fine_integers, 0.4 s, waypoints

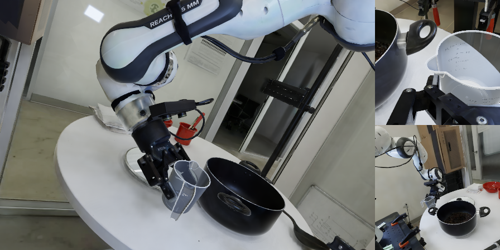R 427 117 95, -76 -43 -49, -45 89 -9, 75. Camera 131 453 336, 72 -65 -23, -53 -74 41
42743,11703,9541,4375,-20557,3765,7540

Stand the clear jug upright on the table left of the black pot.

43343,12770,5215,5098,-19359,3351,3475
